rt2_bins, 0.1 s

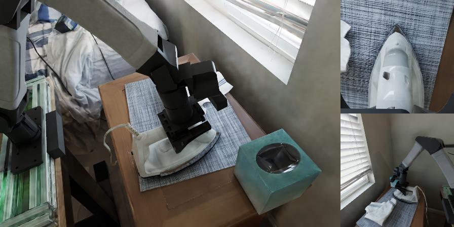R 334 -137 66, 15 0 -99, -3 -100 -1, 57. Camera 253 -466 551, 17 65 -74, 91 -38 -13

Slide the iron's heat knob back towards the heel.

0 127 128 128 130 127 128 127
